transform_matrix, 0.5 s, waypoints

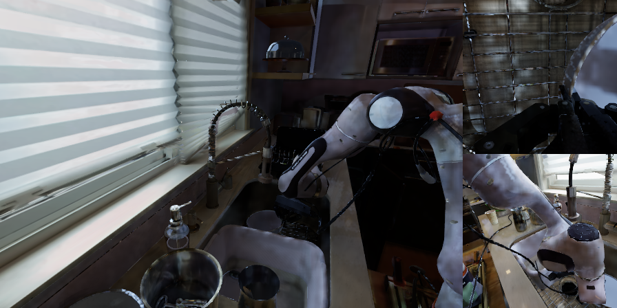R 471 -341 -115, 17 1 -99, 98 6 17, 5. Camera 311 525 529, 42 -84 -34, -89 -45 1
matrix: -0.056 0.984 0.169 0.471 0.998 0.056 0.005 -0.341 -0.005 0.169 -0.986 -0.115; gripper: 0.005

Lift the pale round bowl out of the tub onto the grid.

matrix: -0.069 0.980 0.189 0.481 0.998 0.068 0.012 -0.351 -0.001 0.190 -0.982 -0.128; gripper: 0.000
